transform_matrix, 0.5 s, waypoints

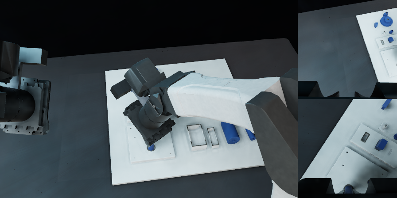R 315 -63 42, 37 23 -90, 51 -86 -1, 14. L 297 169 178, 59 -16 -79, -26 -97 0, 30. Camera -112 -3 708, 64 -9 -76, -15 -99 -2
right matrix: 0.775 0.515 0.366 0.315 0.459 -0.857 0.233 -0.063 0.434 -0.012 -0.901 0.042; gripper: 0.014
left matrix: 0.762 -0.262 0.592 0.297 -0.206 -0.965 -0.161 0.169 0.613 0.001 -0.790 0.178; gripper: 0.030

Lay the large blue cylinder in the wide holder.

right matrix: 0.762 0.516 0.390 0.318 0.452 -0.856 0.250 -0.061 0.463 -0.014 -0.886 0.063; gripper: 0.034
left matrix: 0.763 -0.263 0.590 0.297 -0.208 -0.965 -0.161 0.169 0.612 0.000 -0.791 0.178
